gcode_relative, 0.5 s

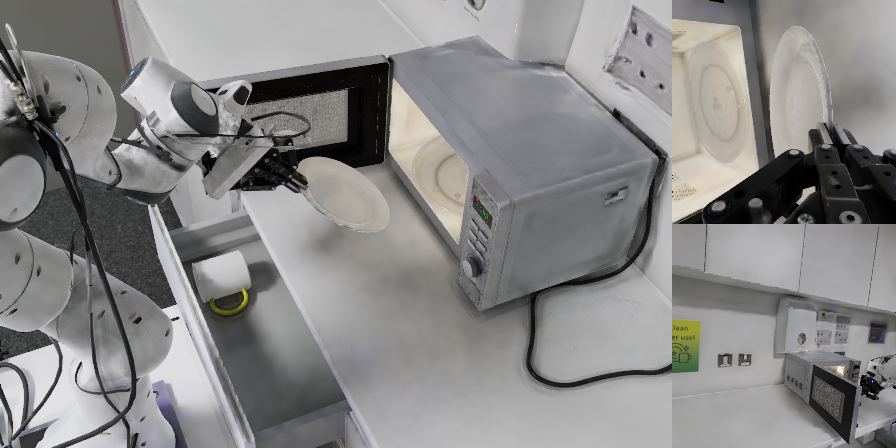R 386 198 147, 67 -20 -71, -71 12 -70, 5. Camera 1 -807 1080, 30 66 -69, 91 -41 0

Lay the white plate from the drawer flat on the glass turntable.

G91 G1 X17.8 Y-2.9 Z-9.7 A-1.3 B-4.6 C0.9 S0.4
